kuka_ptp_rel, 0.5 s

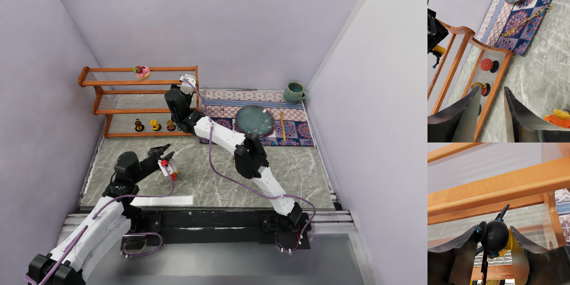R joints 51 141 129 2 48 26, 510 139 233, 99 4 -12, 0 -95 -32, 42. L joints -19 37 16 10 29 52, 251 162 186, 66 -73 -16, -59 -38 -71, 32. Camera -122 8 859, 52 -2 -86, -2 -100 2

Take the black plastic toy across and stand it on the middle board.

R: PTP_REL {A1 0.00, A2 0.04, A3 0.33, A4 -0.50, A5 -0.02, A6 0.12}
R: GRIP(0.0)
L: GRIP(32.6)
